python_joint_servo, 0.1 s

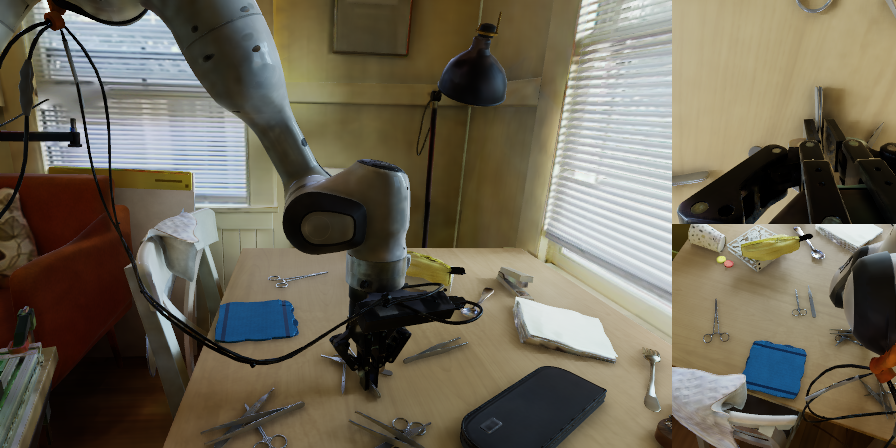R joints 8 34 -16 -120 19 153 -106, 567 -90 13, 0 0 -100, -100 9 0, 8. Camera 252 -579 432, 43 86 -27, 90 -44 3
arm.servo_j([0.136, 0.601, -0.275, -2.099, 0.327, 2.668, -1.847])
arm.gripper.move(0.008)

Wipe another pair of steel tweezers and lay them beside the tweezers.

arm.servo_j([0.180, 0.506, -0.320, -2.137, 0.282, 2.612, -1.809])
arm.gripper.move(0.000)
